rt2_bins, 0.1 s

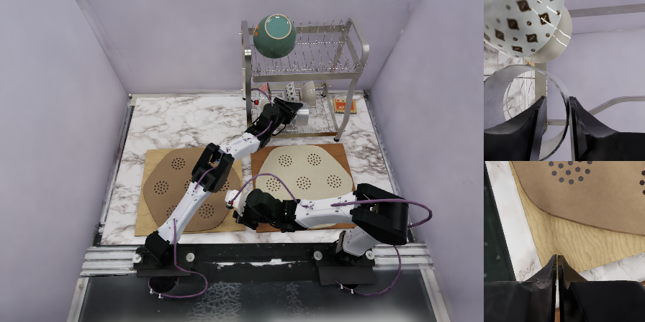R 120 53 56, 19 75 -63, 97 -25 0, 0. L 562 -193 139, 80 -59 -7, -3 -16 99, 28. Camera -165 40 972, 50 0 -87, -1 -100 0

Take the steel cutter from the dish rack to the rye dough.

0 128 128 128 128 128 128 255 128 128 126 130 129 128 255
